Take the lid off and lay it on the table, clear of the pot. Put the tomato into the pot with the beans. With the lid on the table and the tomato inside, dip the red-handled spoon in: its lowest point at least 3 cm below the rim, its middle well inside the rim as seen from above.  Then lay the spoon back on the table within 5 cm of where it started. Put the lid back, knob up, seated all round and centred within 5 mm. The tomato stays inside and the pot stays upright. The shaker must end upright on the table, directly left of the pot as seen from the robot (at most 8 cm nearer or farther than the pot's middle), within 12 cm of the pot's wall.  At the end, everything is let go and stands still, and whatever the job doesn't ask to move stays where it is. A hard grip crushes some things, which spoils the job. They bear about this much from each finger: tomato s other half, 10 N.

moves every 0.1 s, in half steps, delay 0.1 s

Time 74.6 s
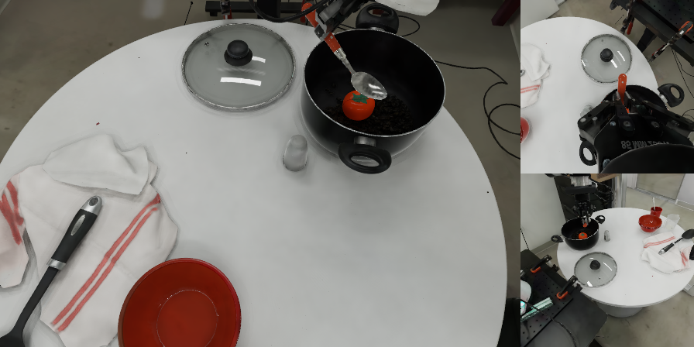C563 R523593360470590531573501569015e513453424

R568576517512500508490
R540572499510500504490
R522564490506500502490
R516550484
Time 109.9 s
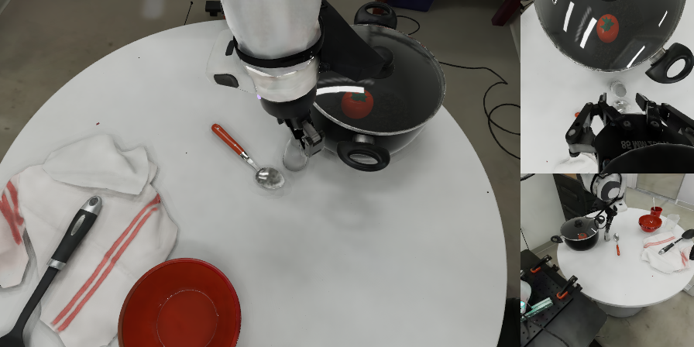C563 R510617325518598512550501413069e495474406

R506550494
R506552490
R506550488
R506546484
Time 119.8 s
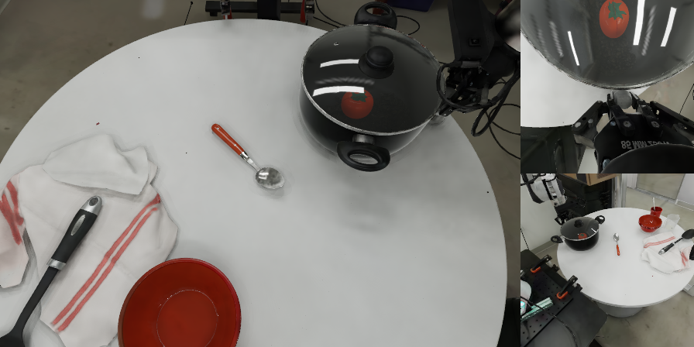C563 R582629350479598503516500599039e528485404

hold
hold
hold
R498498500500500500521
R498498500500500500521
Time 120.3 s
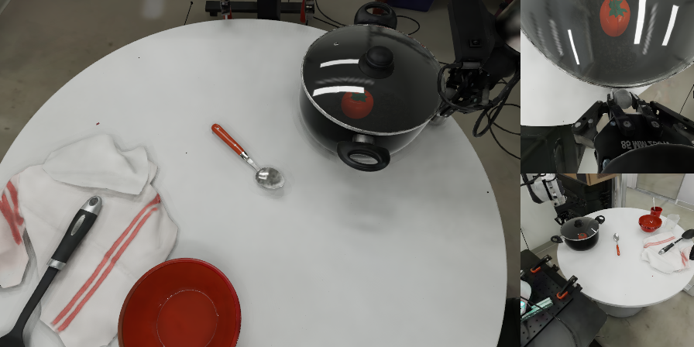C563 R582629350479598503515500599039e528485404

R498498500500500500521
R500498500500500500514
R500498502500500500505
hold
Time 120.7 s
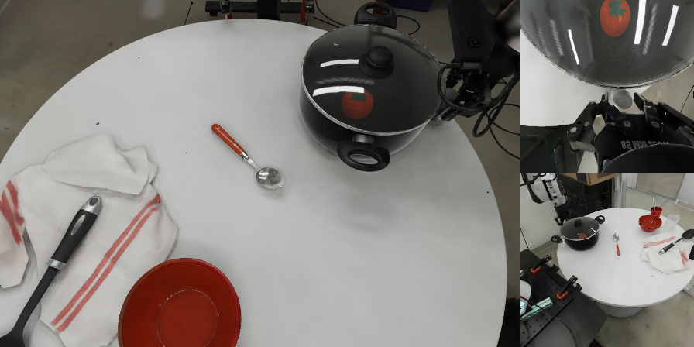C563 R582629350479598503515500599061e528485404

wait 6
R502482500
R506464500
R512432496
R514404494
R512388494
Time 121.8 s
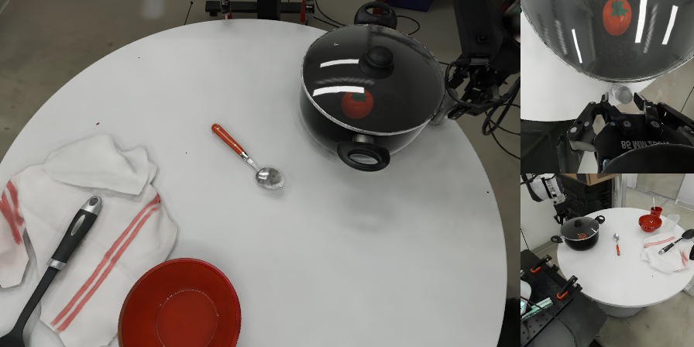C563 R584625348480598501515502599061e528483405

R508382494506502502500
R502396496506502502500
R498412498508502502500
R494446504508504502500
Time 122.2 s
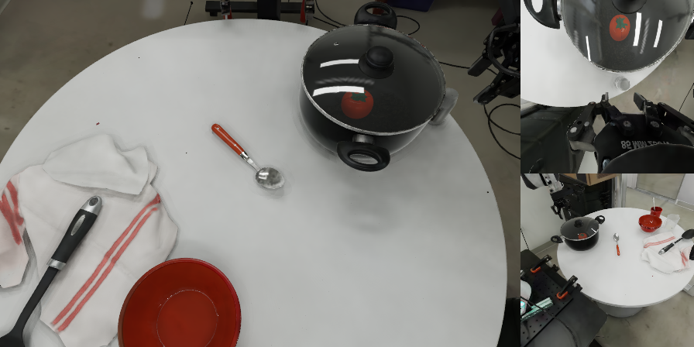C563 R587610345480598499514503599061e527476408

R492470508508504502500
R492488512508504500500
R494494514508502500500
R494496514508502500500
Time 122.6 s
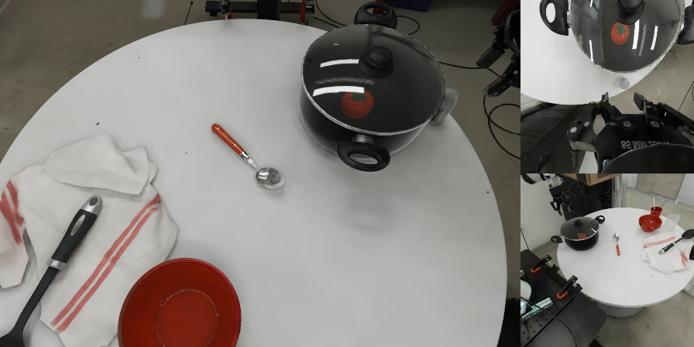C563 R587605344479598499514504599061e527473410

R494496514508502500500
R496494510506502500500
R496496506
R498496504
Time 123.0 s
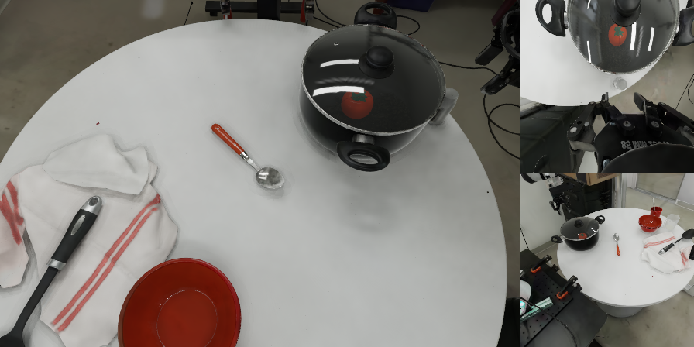C563 R587605345479598502515501599061e526473410

hold
hold
hold
hold
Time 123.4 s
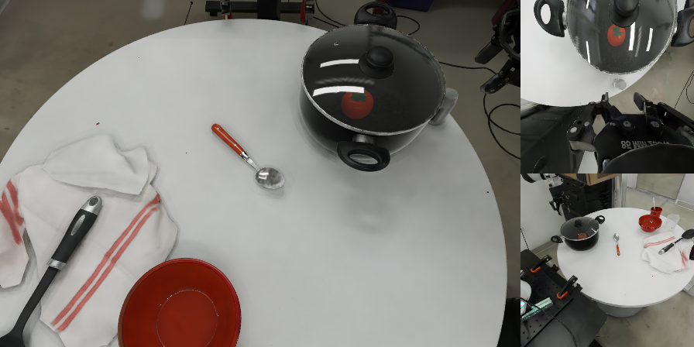C563 R587605346479598503515500599061e526473409

hold
hold
hold
hold
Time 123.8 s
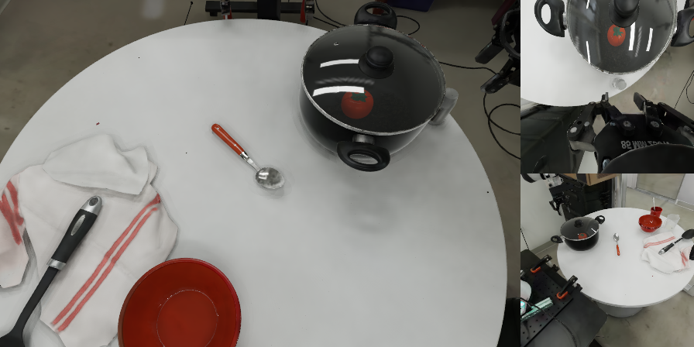C563 R587604346479598503515500599061e526473409

hold
hold
hold
hold
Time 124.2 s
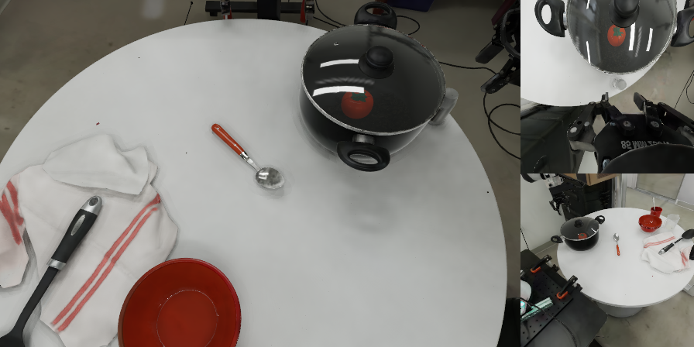C563 R587604346479598503515500599061e526473410

hold
hold
hold
hold
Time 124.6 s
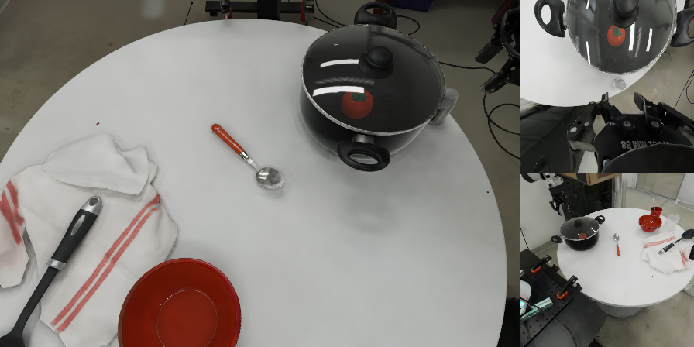C563 R586604346479598503515500599061e526473410

done
